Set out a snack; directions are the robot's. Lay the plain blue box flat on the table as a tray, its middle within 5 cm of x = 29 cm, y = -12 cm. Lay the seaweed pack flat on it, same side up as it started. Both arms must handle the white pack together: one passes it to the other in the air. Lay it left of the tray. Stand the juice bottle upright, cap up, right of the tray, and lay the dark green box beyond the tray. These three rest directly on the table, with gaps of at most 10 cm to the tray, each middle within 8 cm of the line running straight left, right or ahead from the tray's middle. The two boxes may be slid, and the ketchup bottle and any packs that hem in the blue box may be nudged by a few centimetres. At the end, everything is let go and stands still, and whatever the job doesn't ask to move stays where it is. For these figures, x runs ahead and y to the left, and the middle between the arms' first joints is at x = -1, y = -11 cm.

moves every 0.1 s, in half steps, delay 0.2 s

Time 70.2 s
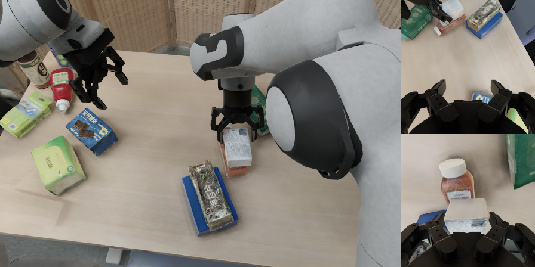C558 R521692360504585447600499504077e540567298 L442658375537591480453500412084e430544282

R498504501506500501460
R498506501506500501460
R498508501506500501460
R498506501506500501460
R500506500504500502460
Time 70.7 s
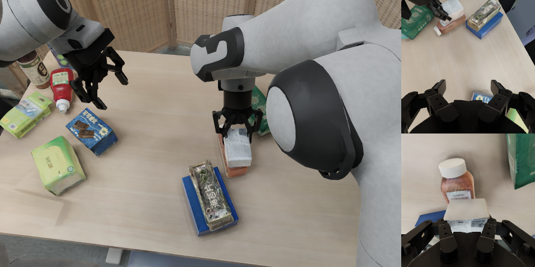C558 R521692360503585447600499504051e540567298 L442658375537591480453500412084e430544282

R500506500
R500478500
R499450498
R492428496500518500490
R485408491500534500490
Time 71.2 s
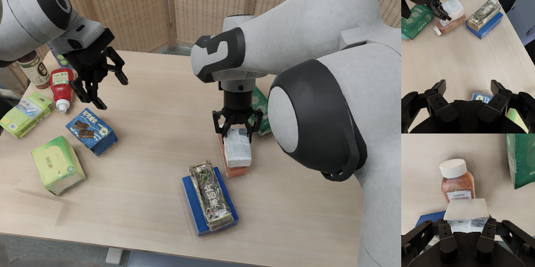C558 R521692360503586449600499504051e540565297 L442658375537591480453500412084e430544282

R477404483497560500490
R472406474494576499490
R470414468493588498490
R469424466493592498490
R467434467493594498490 L523496487499494498500
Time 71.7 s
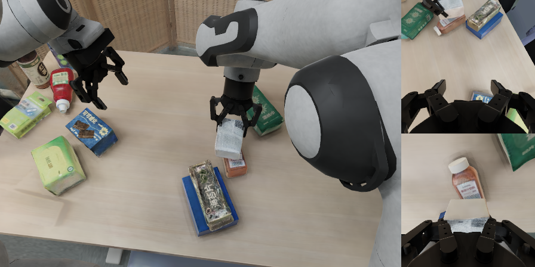C558 R515681361487587453597501475051e543560291 L442658375537591480453500412084e430544282

R464442467496596498490 L544492476499488498500
R464448467496596498490 L582484456496478495500
R463450465496596498490 L613476443497468492500
R462454464494596499490 L633470430498462491500
R456460463496596501490 L640468422498458491500
